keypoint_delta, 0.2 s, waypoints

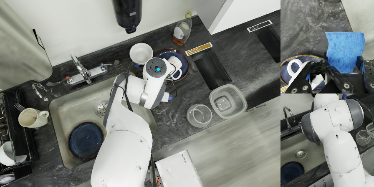R 61 810 301, 3 98 21, -99 0 13, 61. Camera 884, 0 96 28, 100 0 0

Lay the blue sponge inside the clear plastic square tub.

R524483474460499507539499496
